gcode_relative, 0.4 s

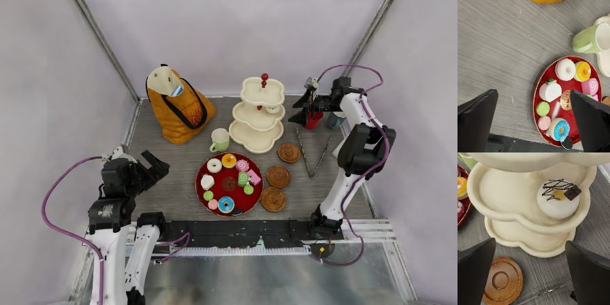R 455 -250 199, 32 88 -35, 93 -36 -5, 81. L 175 289 217, 80 1 -60, 36 -81 47, 86. Camera -116 16 854, 50 2 -87, -1 -100 -2

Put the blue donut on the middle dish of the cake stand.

T1 G91 G1 X-44.4 Y32.8 Z-7.0 A-4.5 B1.4 C-7.2 S82.1
